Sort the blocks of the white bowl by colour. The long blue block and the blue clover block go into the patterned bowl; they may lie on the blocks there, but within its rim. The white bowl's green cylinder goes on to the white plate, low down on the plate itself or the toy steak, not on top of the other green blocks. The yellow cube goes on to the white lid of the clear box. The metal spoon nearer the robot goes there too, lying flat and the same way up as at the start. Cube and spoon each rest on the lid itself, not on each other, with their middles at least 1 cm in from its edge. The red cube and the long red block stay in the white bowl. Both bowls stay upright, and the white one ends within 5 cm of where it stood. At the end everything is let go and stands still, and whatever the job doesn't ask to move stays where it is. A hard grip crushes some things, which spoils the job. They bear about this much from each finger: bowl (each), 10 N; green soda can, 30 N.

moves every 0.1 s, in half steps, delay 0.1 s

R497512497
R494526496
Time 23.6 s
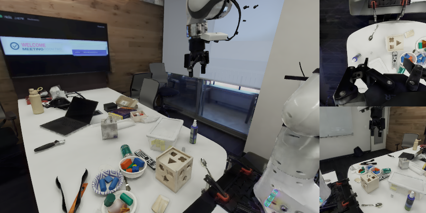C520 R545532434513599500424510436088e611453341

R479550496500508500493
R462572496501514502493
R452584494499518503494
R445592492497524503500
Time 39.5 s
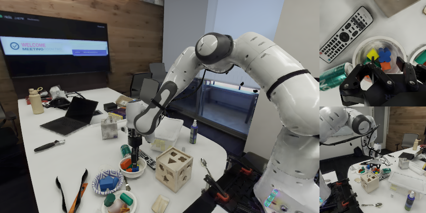C520 R471650421501600490503490401060e554505403

R498496496
R498498496
hold
hold
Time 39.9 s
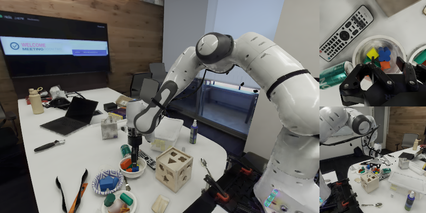C520 R471649421501599490504489401060e554506404

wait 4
R499520498496496500492
R497540497494492500492
R497538497494494500494
R496530500494498500500
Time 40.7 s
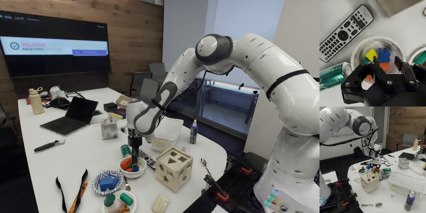C520 R472653420502599488507488401052e554508405

R494516500
R493506503
R494500502
R496498500
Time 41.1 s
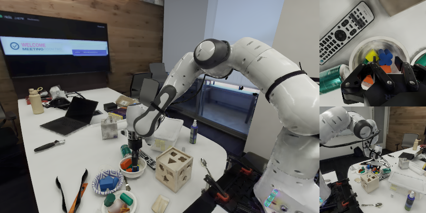C520 R471655420502599486507486401052e554511406

R497504499
R497510497
R498516496
R498518496
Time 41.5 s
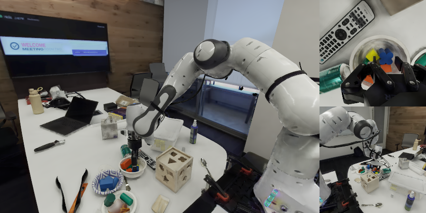C520 R471655420502599486507486401052e554511406

R500516496
R499514498
R499510498501500502460
R498506501501500502460
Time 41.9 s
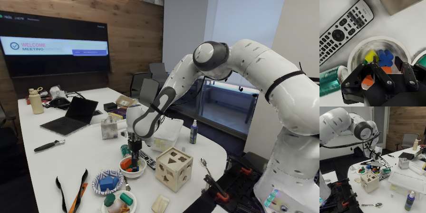C520 R471657420502599485507485401049e553512406

R498504501503500501460
R496504502503500501461
R511484495503500501464
R528464489503500501464
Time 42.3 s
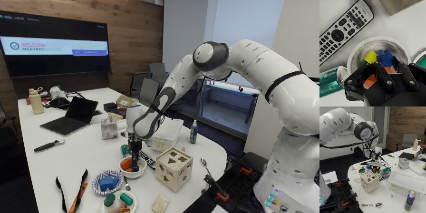C520 R471657420502599485507485401036e554512406

R525432488503510503464
R523402486504518505490
R503386481506534504490
R486384476506544504490
